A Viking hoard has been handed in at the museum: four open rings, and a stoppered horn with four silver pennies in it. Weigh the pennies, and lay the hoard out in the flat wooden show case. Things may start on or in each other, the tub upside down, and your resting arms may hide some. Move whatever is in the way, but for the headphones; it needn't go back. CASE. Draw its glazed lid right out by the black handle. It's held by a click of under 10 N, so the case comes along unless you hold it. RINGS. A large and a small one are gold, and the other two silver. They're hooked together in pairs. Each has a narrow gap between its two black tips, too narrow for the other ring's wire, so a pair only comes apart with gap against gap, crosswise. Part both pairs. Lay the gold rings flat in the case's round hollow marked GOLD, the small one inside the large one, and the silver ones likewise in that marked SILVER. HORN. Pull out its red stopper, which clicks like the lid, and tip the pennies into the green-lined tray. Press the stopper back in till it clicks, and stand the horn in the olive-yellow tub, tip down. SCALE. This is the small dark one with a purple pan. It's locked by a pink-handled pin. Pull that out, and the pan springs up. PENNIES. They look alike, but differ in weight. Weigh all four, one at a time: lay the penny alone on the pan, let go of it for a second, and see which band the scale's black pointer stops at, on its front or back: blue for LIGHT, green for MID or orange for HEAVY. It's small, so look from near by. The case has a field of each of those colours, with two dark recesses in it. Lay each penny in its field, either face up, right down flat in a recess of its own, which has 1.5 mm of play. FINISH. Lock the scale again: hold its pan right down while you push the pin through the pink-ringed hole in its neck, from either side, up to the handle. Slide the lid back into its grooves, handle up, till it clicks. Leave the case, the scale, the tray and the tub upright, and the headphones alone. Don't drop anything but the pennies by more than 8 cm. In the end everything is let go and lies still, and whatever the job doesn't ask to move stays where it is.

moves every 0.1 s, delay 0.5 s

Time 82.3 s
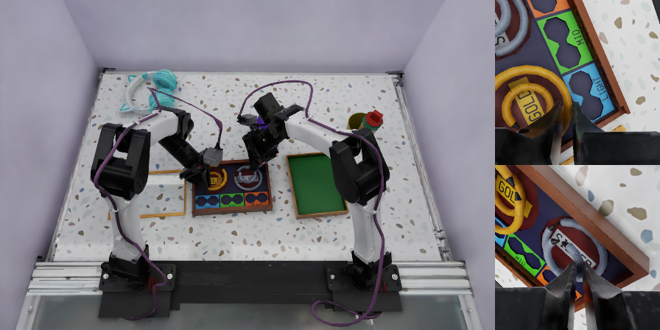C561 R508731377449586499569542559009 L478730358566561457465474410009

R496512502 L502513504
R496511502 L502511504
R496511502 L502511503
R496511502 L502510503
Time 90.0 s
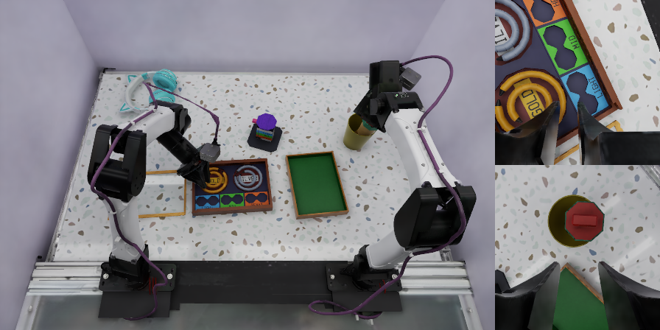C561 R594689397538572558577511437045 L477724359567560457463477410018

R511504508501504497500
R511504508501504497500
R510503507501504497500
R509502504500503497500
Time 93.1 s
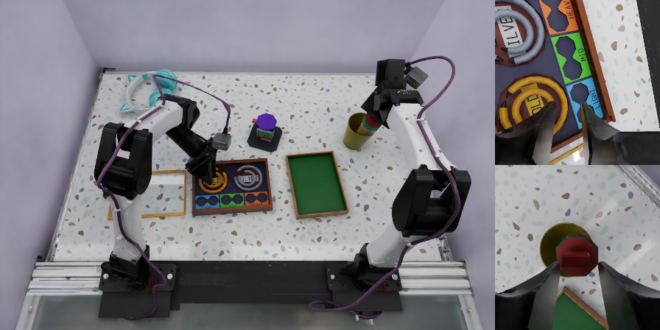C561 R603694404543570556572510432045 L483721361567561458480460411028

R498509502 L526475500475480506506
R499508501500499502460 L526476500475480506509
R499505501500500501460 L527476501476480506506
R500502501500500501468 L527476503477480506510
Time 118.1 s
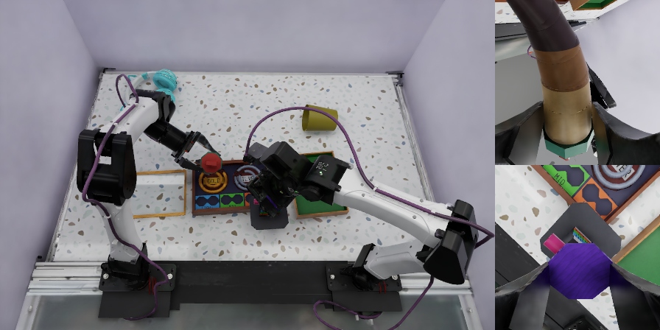C561 R518701340458585531566505575062 L484697361579553470553463576049

R496522503503505498490
R495519505503504499490
R494516505502503499490
R496518505502503498490
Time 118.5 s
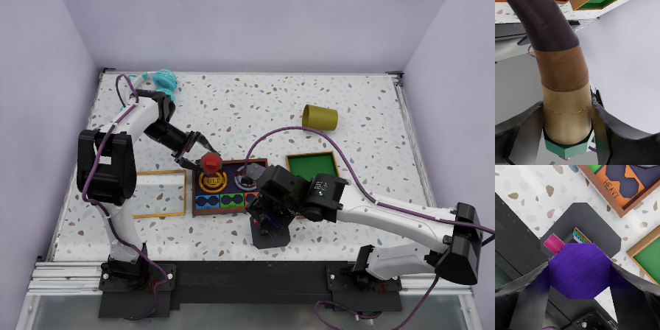C561 R519707328459587527562505578062 L484697361579553470553463576049

R498518505502503497490
R499518504501503496490
R499518504501503496490
R499519504501502496490
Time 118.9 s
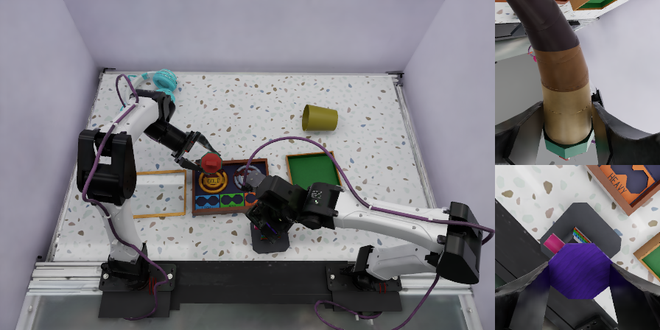C561 R518712327460587528564505577062 L484697361579553470553463576049

R500519504501502496490
R500517504501502495490
R500514504501502495490
R500511504501502496490
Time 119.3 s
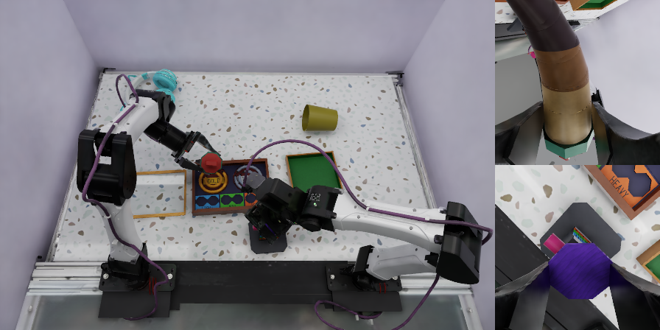C561 R518714327458586529564505577062 L484697361579553470553463576049

R500510503501502496490
R501511503501502495490
R501511503501502495490
R502510503501502496526
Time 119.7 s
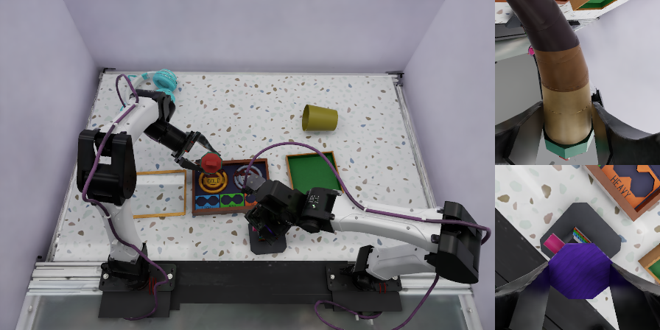C561 R518717327458586529564505577062 L484697361579553470553463576049

R502506502501502497526
R501502501501501499525
R506504498499500497500
R508505496498500496500
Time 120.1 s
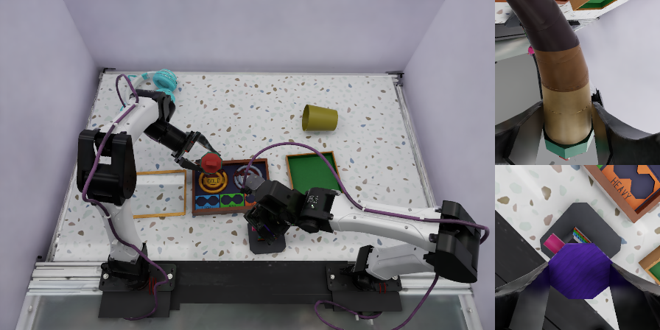C561 R517718327459586529564505576062 L484697361579553470553463576049

R508505496498500496500
R508505496498500496500
R508505496498500496500
R507504497498500496500
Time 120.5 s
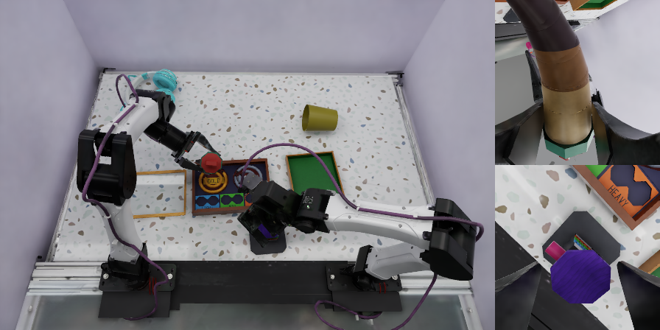C561 R516718329459585532566503575086 L484697361579553470553463576049

R505503498498500497500
R502502499
hold
hold
R498499501
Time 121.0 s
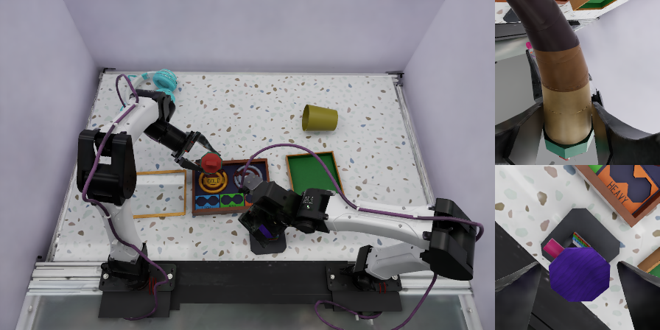C561 R517719329460586532566503575086 L484697361579553470553463576049

R497498501
R497498500
R497498500
R497498500
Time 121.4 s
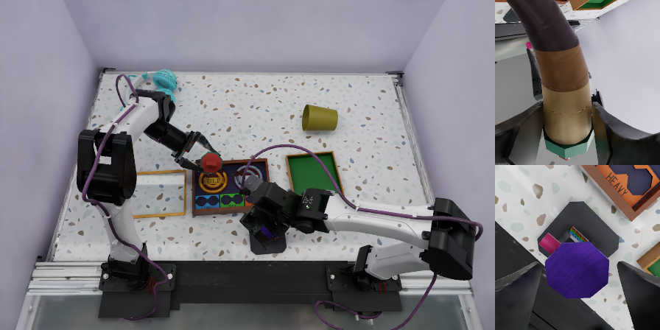C561 R518720328463588531566502575086 L484697361579553470553463576049

R497498500
R497498500
R498499500
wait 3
R501484500
R503468501
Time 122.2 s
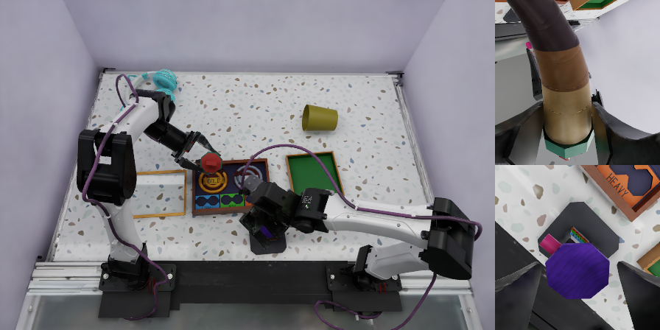C561 R518720328463588531566502575086 L484697361579553470553463576049

R506452504
R511444506
R520461518504502491500
R527480530506505482500
R527499525506504481500
R529511531506505477484
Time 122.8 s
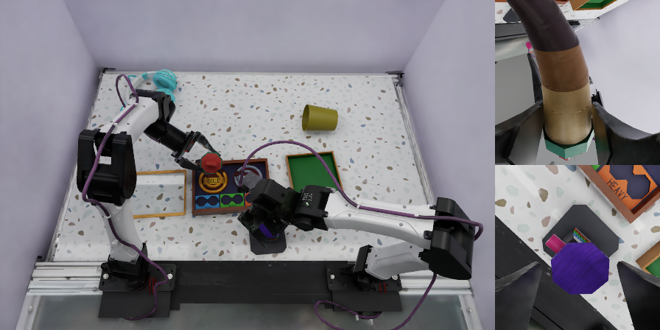C561 R517717328462587530566502575086 L484697361579553470553463576049

R530511536508505477484
R526506540509505480488
R525505545511506479491
R526504545511505478491
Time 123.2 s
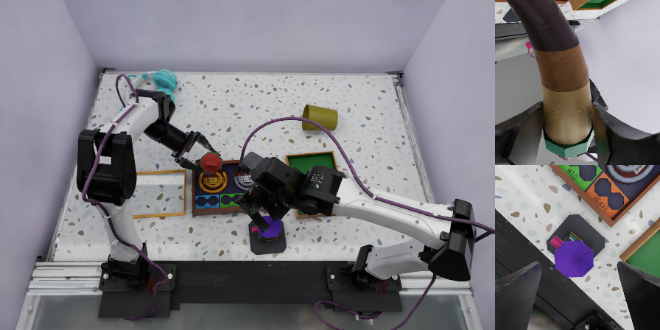C561 R516700334463586535568500573086 L484697361579553470553463576049

R524502542511505480494
R525502544511505479490
R527502545512506478491
R525500543511505479493
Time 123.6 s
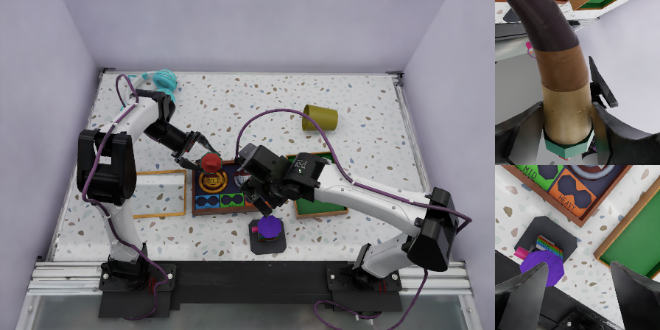C561 R520703342478590539571487570071 L484697361579553470553463576049

R527501545511506478491
R527500546511506477491
R526498543511506478494
R527498543511506477491
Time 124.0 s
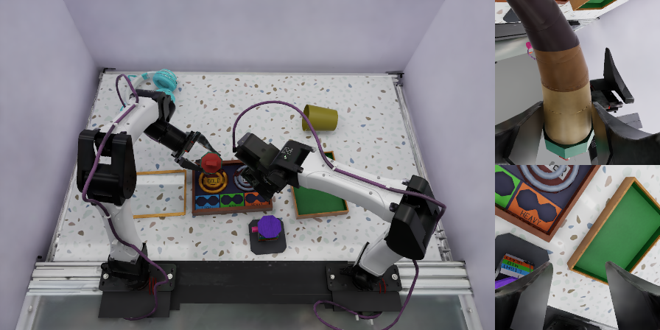C561 R524706356496588548571469563058 L484697361579553470553463576049

R528497544511506476491
R526495541510506478494
R527495543511506477491
R528495543511506476491
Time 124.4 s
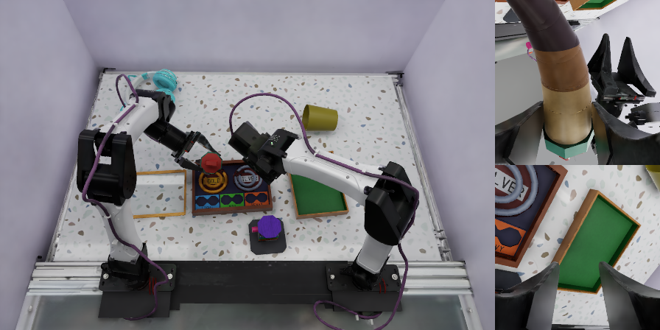C561 R528708369513583554568453556046 L484697361579553470553463576049

R526494540510506477494
R526494543511506477500
R526493544511507476500
R525491540511506478500
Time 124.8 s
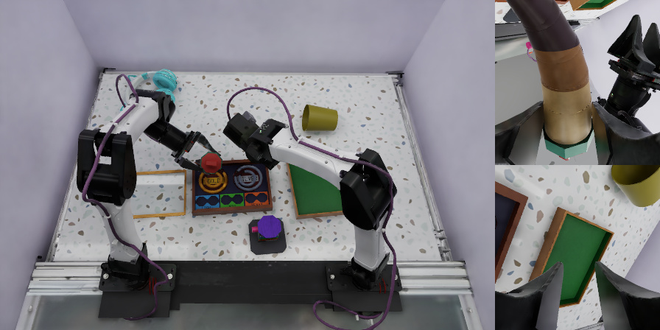C561 R531710382529575559563438547037 L484697361579553470553463576049

R525491542511507477500
R526491542511507476500
R523489539511507477500
R525491538510507476500
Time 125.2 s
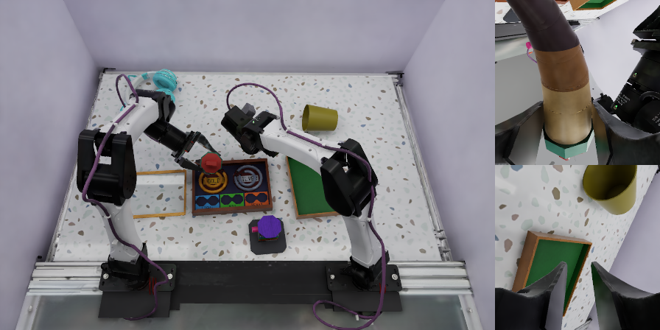C561 R536712394544565562554426539030 L484697361579553470553463576049

R525491534509507477500
R522490532509506478500
R520489524508505482500
R519490517506504486500
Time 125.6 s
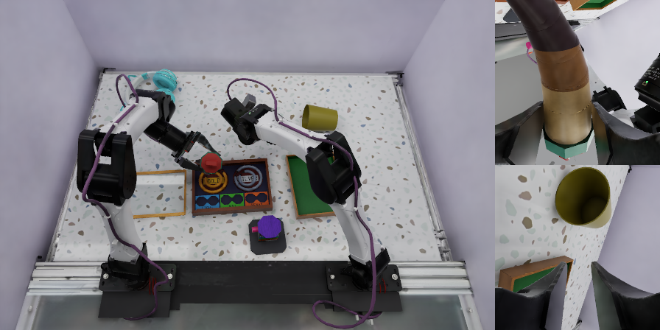C561 R540714407557552564544415530030 L484697361579553470553463576049

R518491512504503489500
R517493510504502491500
R517497508502502492500
R517500505501502492500
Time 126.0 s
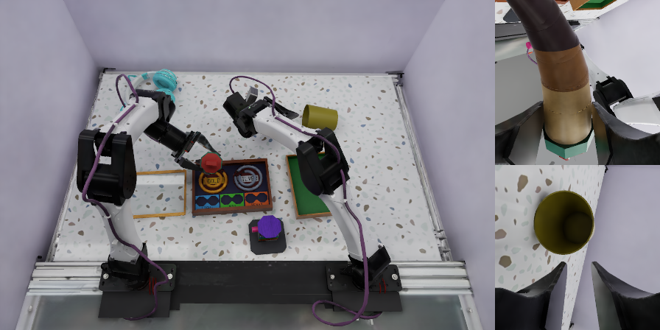C561 R544716418566538564532408522030 L484697361579553470553463576049

R516497504501502493500
R516498504501503493500
R517498503501503493500
R516497502501503493500
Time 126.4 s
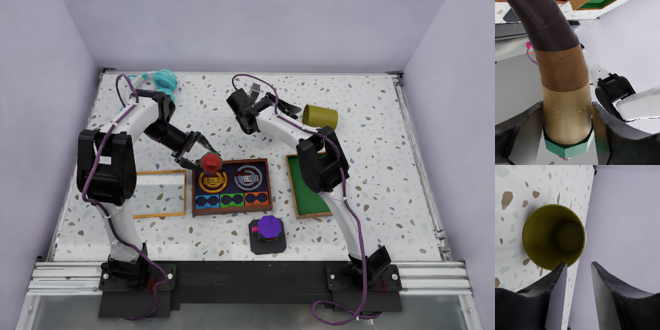C561 R547716422568533565528406518030 L484697361579553470553463576049

R514498499500503493500
R512497497500503493500
R511497496500503493500
R511497495499503493500
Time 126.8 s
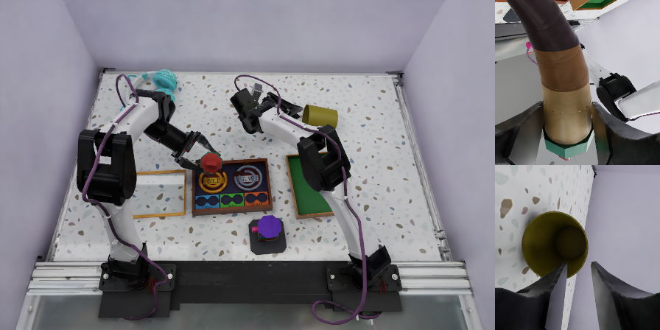C561 R548717425568532566527405518030 L484697361579553470553463576049

R511497495499503493500
R511498495499502494500
R509498496499502495500
R505497498
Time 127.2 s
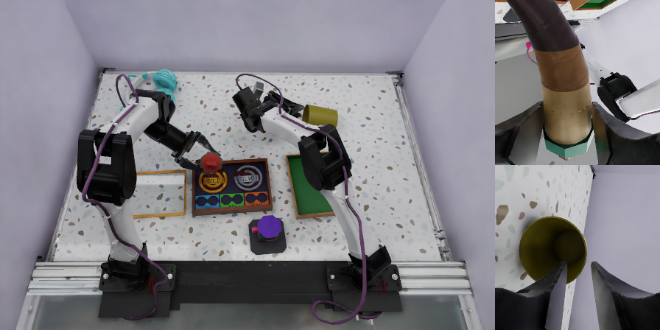C561 R549717426568531566527405517030 L484697361579553470553463576049

R501492501
R498493501
R498494501
R498495501
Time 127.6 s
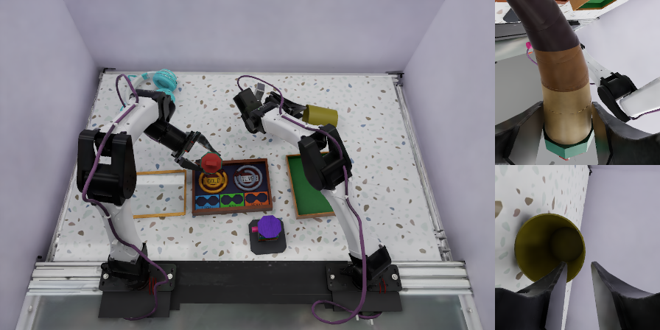C561 R551718425571529564523404518030 L484697361579553470553463576049

R498495501
R498495501
R498495501
R498495501
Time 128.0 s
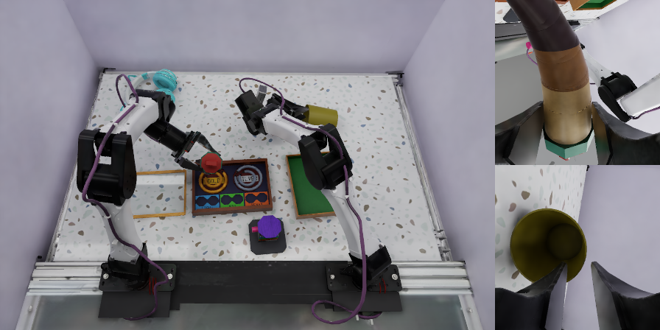C561 R553718425572527563521404518030 L484697361579553470553463576049

R498496501
R498497500
R499498500
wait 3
R507502505
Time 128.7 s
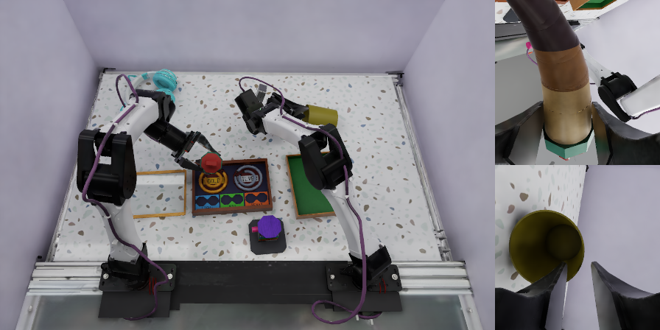C561 R552717425572527564521404517030 L484697361579553470553463576049

R515504510500499502500
R520507515
R524512518
R519514518
R513515514
R506514509498497501500
